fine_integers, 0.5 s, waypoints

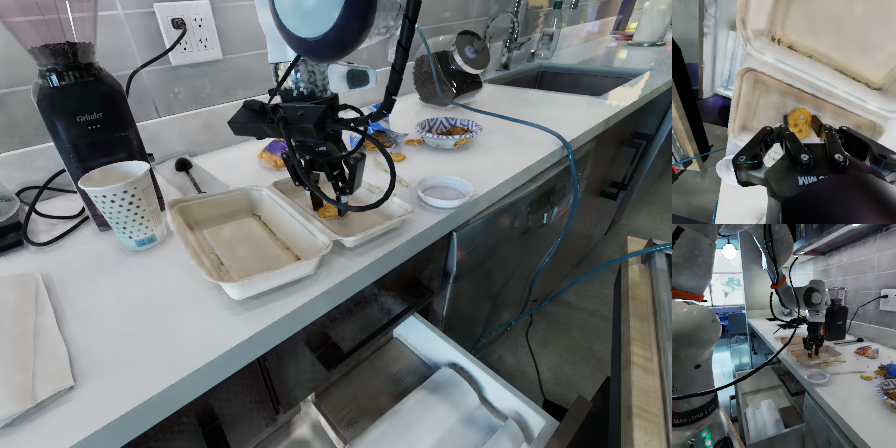R 534 93 22, -9 -2 -100, 99 6 -9, 41. Camera 246 444 290, 52 -65 -56, -81 -58 -7
53432,9339,2212,-21110,-22538,1206,4147

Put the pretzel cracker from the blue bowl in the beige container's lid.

53097,9428,2370,-21081,-22439,1026,4186
